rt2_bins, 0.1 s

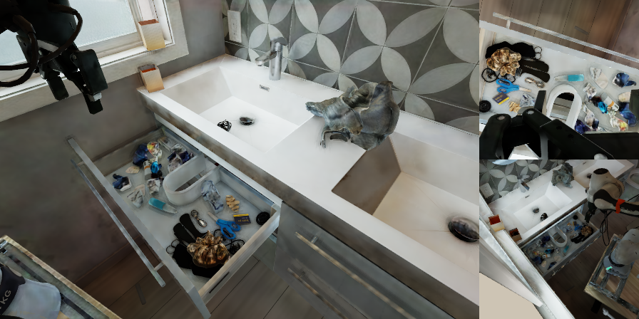R 298 -48 233, -9 9 -99, -1 100 9, 81. Camera 106 -475 434, 63 36 -69, 46 -89 -5

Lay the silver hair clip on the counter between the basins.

0 135 125 107 128 127 143 33
